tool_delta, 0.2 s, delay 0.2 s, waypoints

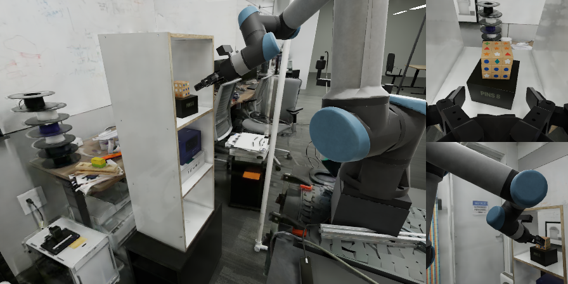R -43 147 845, -81 50 32, 37 1 93, 85. Camera 269, 0 41 91, 100 0 0

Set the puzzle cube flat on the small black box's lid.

done
